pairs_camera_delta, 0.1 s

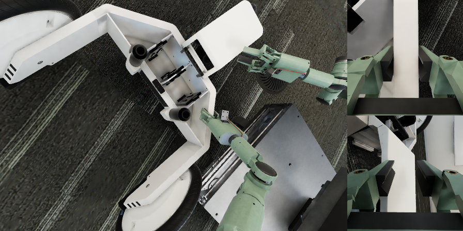R 248 -212 620, -94 -32 6, 5 -33 -94, 32. L 139 -13 711, -24 -45 86, 94 13 33, 27. Camera 873, 33 4 -94

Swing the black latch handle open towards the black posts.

R: position x=+4 y=+4 z=+9 rotation rx=+3.9 ry=-3.3 rz=+0.1 grip=+10 | L: position x=-10 y=+6 z=-3 rotation rx=+0.1 ry=+0.1 rz=-0.2 grip=-27
